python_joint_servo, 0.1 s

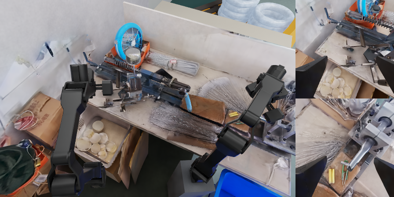R joints -44 94 90 -62 19 33, 235 -534 202, 6 -51 -86, -99 -15 2, 79. L joints 0 70 72 -45 0 1, 350 230 259, 74 0 -68, -1 -100 -1, 86. Camera -158 18 891, 56 -3 -83, -5 -100 1
right.servo_j([-0.766, 1.633, 1.574, -1.081, 0.331, 0.575])
right.gripper.move(0.079)
left.servo_j([-0.004, 1.225, 1.264, -0.782, -0.007, 0.011])
left.gripper.move(0.086)

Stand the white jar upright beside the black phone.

right.servo_j([-0.883, 1.799, 1.846, -1.118, 0.290, 0.441])
right.gripper.move(0.086)
